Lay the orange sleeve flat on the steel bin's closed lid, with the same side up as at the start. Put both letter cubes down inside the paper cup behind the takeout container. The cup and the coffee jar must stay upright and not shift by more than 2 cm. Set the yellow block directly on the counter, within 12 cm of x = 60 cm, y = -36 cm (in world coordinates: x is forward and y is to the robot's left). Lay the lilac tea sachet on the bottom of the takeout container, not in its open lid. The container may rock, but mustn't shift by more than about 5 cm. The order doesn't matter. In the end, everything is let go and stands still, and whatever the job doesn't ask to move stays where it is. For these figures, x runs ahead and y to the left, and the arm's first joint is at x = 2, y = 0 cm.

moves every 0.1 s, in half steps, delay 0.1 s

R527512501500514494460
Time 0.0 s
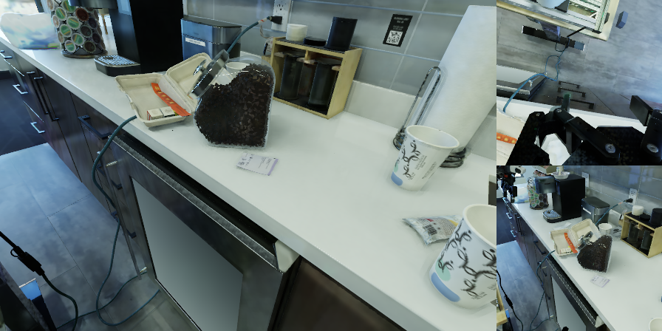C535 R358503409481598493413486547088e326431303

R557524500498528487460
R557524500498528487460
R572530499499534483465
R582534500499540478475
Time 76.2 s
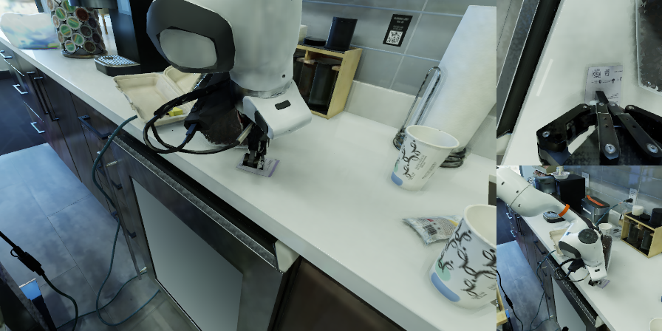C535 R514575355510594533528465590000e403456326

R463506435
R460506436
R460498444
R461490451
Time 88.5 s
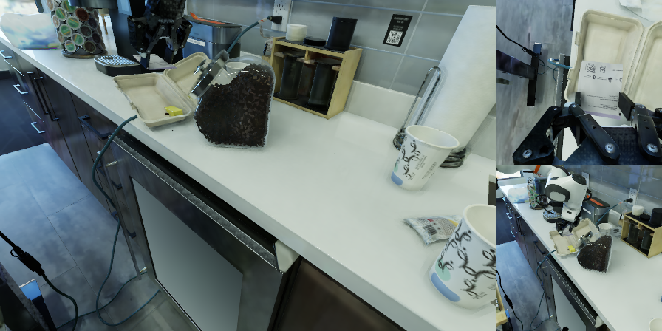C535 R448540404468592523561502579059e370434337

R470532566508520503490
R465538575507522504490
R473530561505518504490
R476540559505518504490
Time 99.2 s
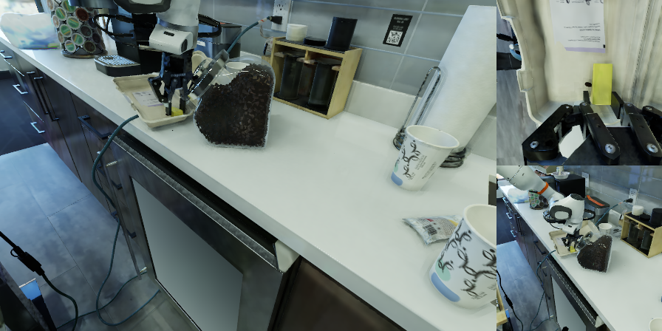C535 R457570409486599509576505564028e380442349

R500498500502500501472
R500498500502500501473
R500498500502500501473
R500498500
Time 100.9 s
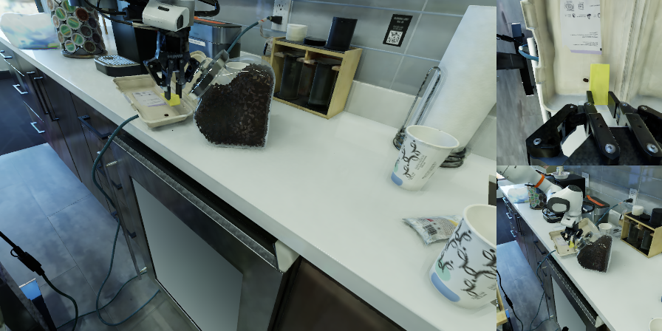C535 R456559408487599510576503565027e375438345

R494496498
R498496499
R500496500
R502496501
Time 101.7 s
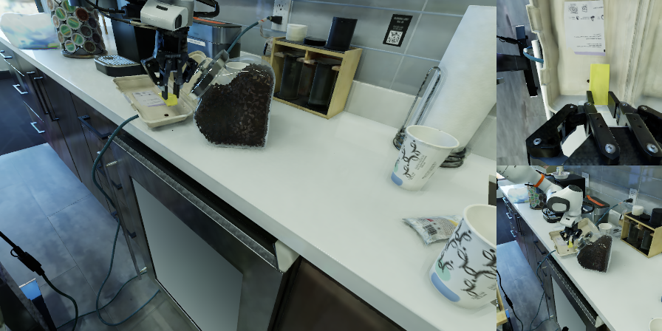C535 R455559408485598510577505564027e375437345

hold
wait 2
R501460479497490495490
R499416458498480493490
R497378438497472491490
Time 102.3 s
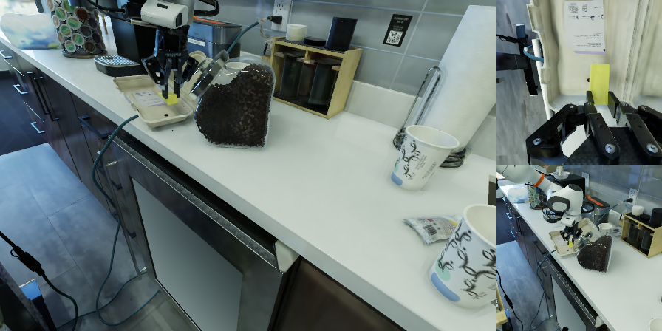C535 R455556407486599508575505566027e372436343

R495354427499466489490
R501358416499464489490
R508372412499464489490
R525404413499466489490
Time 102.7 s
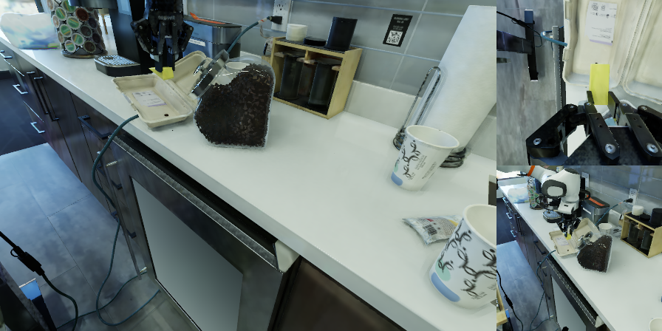C535 R456534396490599505564503576027e364432337

R537432420499468491490
R540456431500472494490
R551474435499472496490
R559482436499474496490
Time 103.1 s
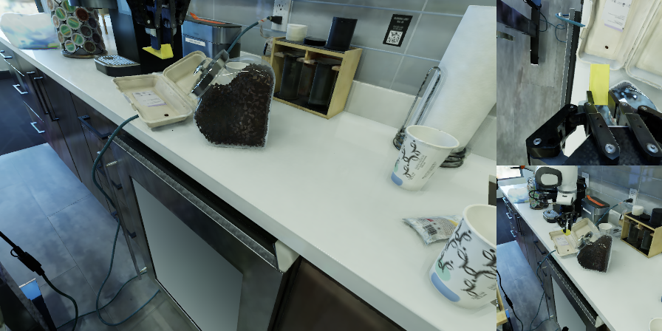C535 R461524384494600503555501584027e359430333

R569484432500472494490
R556492451499478496490
R560500453499478496490
R566504453499478497490
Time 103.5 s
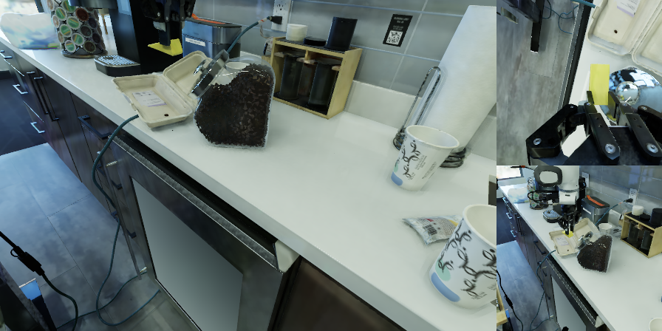C535 R468521375497600502547500588027e360430332

R578506444497474495490
R565506456499480497490
R570516456499478497490
R574522455499476496490
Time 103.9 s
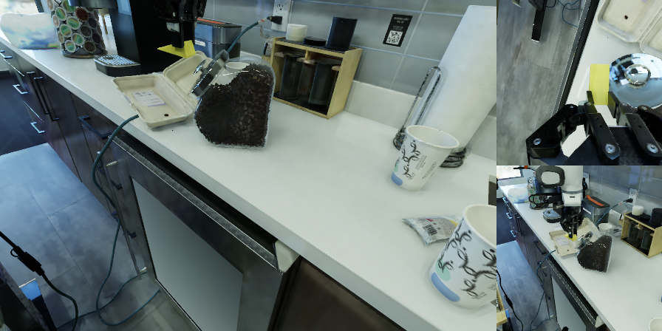C535 R476521367499600501539499592027e364431332

R579528453497474495490
R588540451498472493490
R593552455499472491490
R594558460499472489490
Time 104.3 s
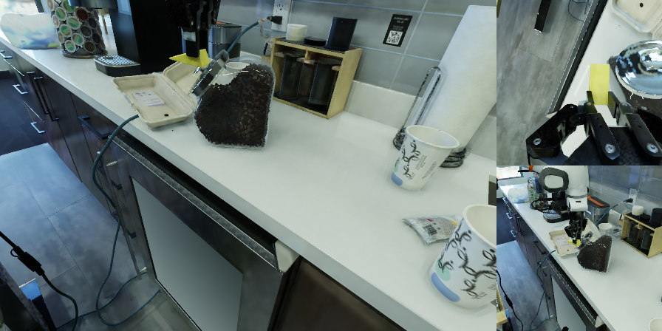C535 R484524359500600500529500596027e370433332

R592570465499472489490
R590576471499472489490
R589582473499474489490
R571564482499478491490
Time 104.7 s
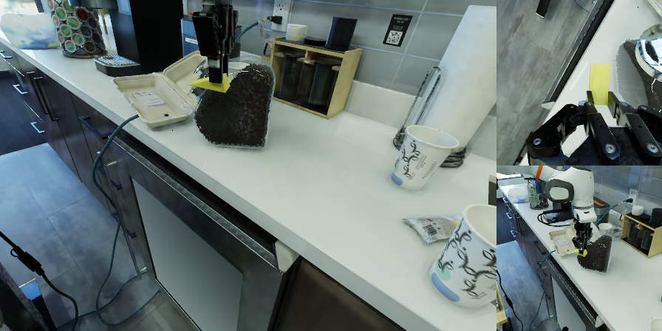C535 R494533354503600499519500598027e377436333

R571566484499478491490
R573568484499478489490
R578576480499476489490
R566564484501480490490
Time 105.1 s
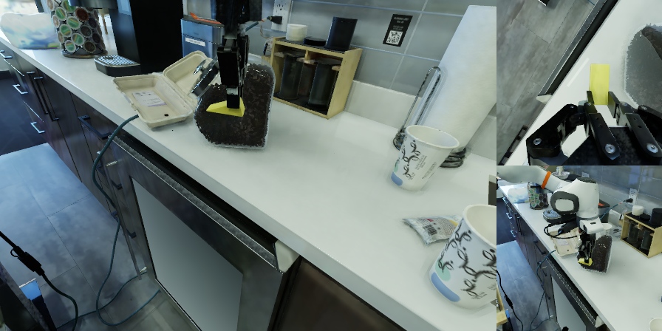C535 R501541351505600499511501599027e384440334

R563574489501482492490
R559582494501482492490
R552578501501484492490
R543586510503488492490
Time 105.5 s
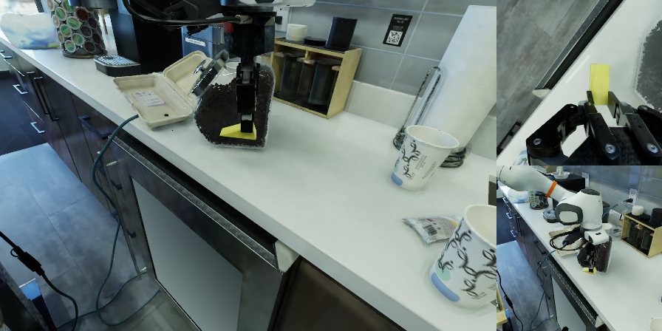C535 R506551348507600498504502600027e390444334

R535582516503490492490
R529576520504492493490
R525560519504492495490
R521552518504494495490
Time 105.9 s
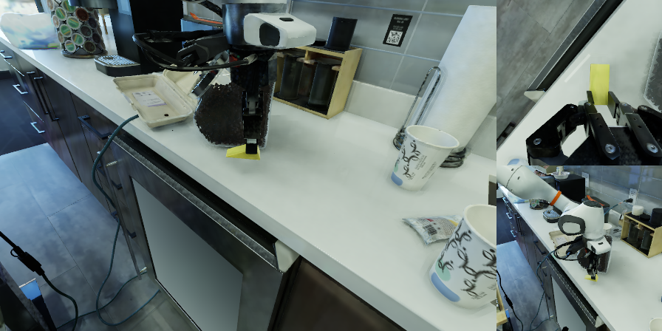C535 R508561349507600498503502600027e394448335

R520544515504494495490
R521540513504494493490
R519536513504496493490
R517530512504496493490
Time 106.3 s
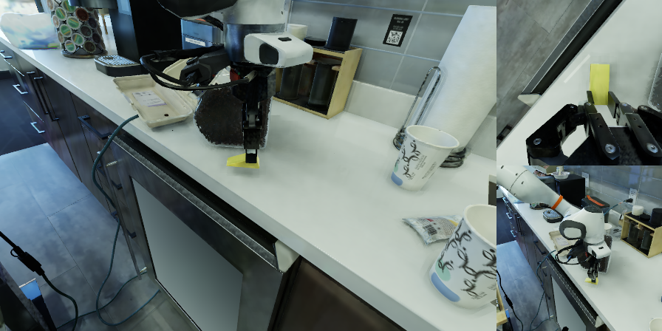C535 R509566350507600498502502600027e396450336

R515530511504496495490
R515530511504496495490
R515532511504496495490
R515532511504496495490
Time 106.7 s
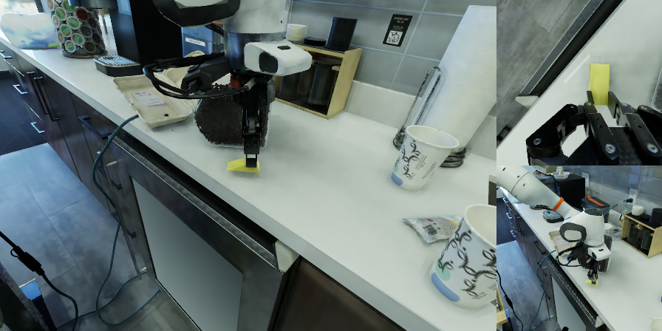C535 R509568350507600498502502600027e397451336

R515526511504496495490
R515520511504496493490
R517516512504496493490
R515514511504496493490
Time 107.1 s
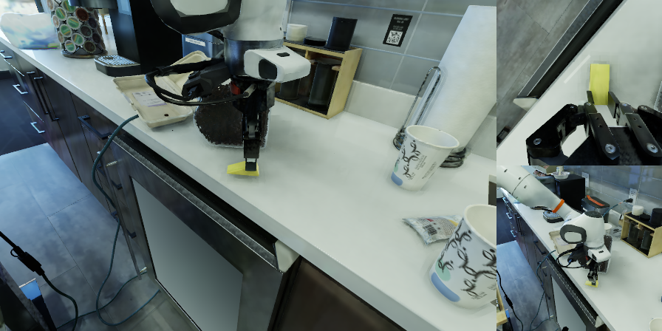C535 R509570350507600498502502600027e398452336

R513514511504496495519
R510514508503496497519
R507510504503496497519
R505506504501498498512
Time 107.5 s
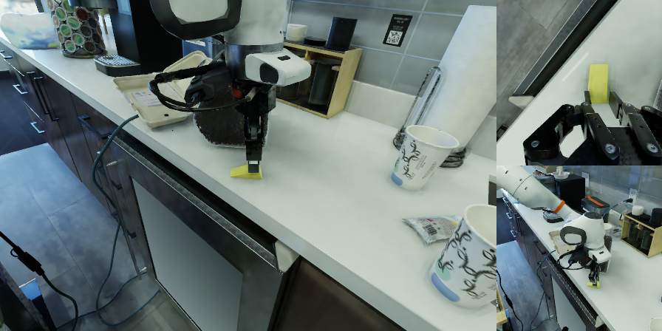C535 R510571351509600500501500600043e399452337

Re498502512
hold
R501496498
R499496497
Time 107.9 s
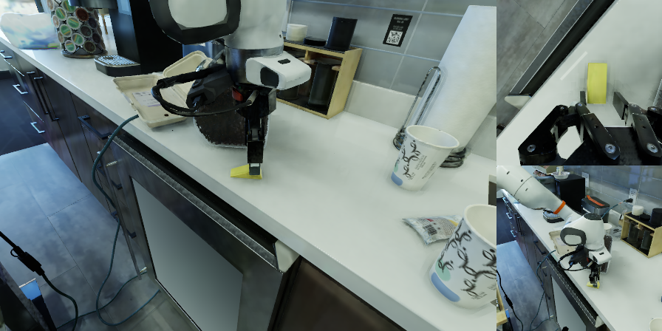C535 R511572352510600500500500600046e399453337

R499498496
R499498496
hold
hold
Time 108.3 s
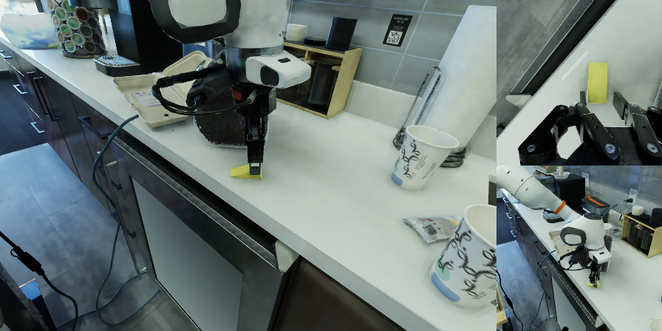C535 R511572351510599499500501600046e399453338

hold
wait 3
R497464501
R498430499
R493396483
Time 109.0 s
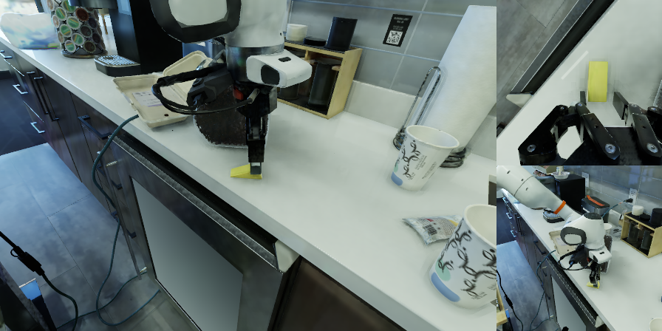C535 R512570351511599500500500600046e397452338

R485372463
R477360437
R470358418
R467360409
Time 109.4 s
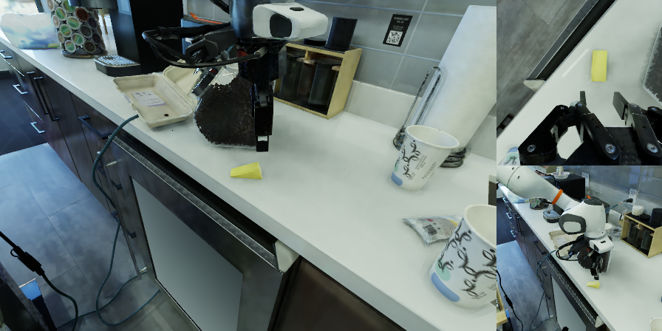C535 R512551345511599499500500600046e392446335

R468364405
R472406432
R479446461
R484482486
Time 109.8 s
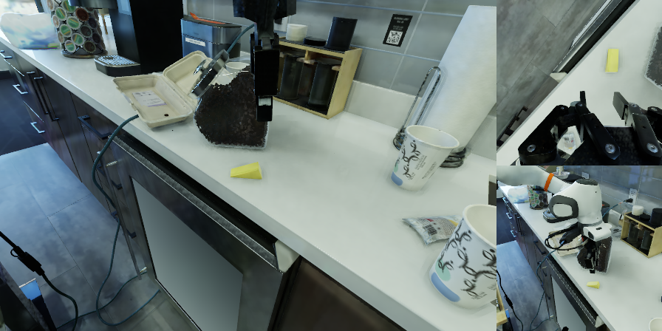C535 R510534334512599500501500600046e386441331

R486502497
R488506498
R488506498
R491504497
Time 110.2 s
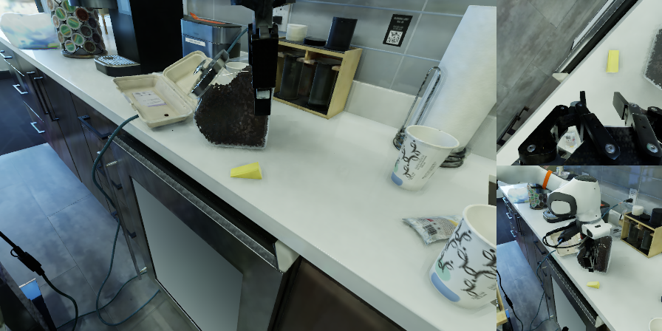C535 R509533334511599500500500600046e385440331

R493504496
R496502494
R498500493
R498500493
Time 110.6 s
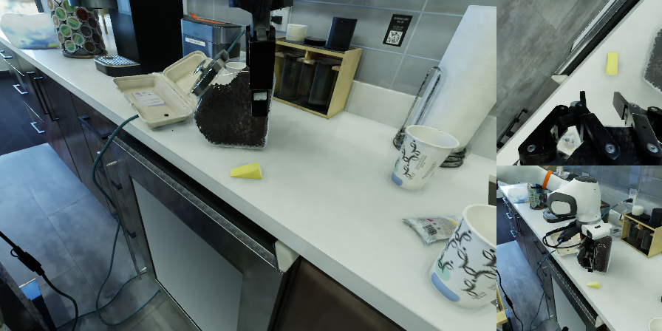C535 R508534334510600500500500600046e385440330

R499498496
hold
hold
hold
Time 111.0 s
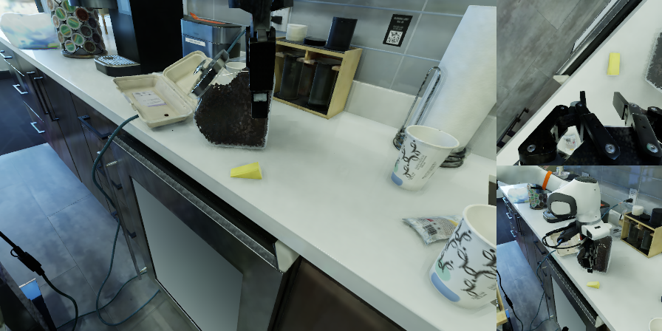C535 R508534333510600499500501600046e385440330

hold
hold
hold
hold
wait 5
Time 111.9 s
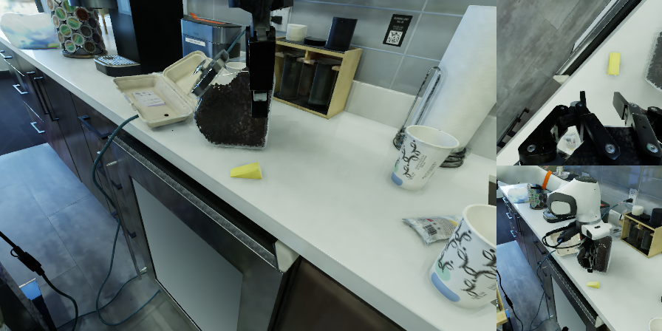C535 R508534333510600499500501600046e385440330

hold
hold
hold
hold
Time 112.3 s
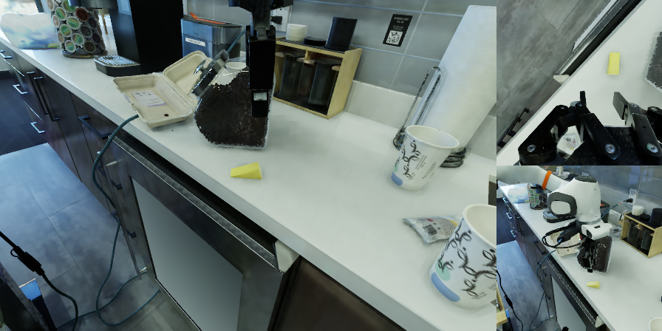C535 R508534333510600499500500600046e385440330

done
